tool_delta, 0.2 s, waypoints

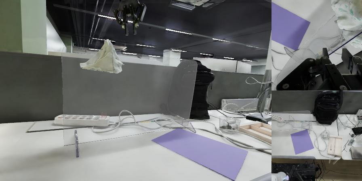R -30 -183 573, 11 99 12, -94 7 33, 32. Camera 297, 1 10 99, 100 -5 0

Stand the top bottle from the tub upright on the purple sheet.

R494456513499500506501
